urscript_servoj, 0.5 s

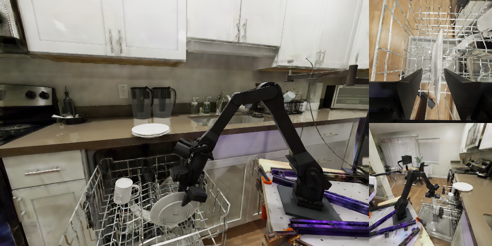R joints 6 121 61 -9 -15 -34, 405 84 -165, 32 29 -90, 68 -73 0, 45. Camera 212 530 247, 37 -90 -23, -93 -38 0
servoj([0.0976, 2.1033, 1.0565, -0.1587, -0.2642, -0.5994])
rq_move(121)

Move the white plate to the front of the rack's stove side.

servoj([0.0982, 2.1058, 1.0589, -0.1595, -0.2715, -0.6019])
rq_move(255)
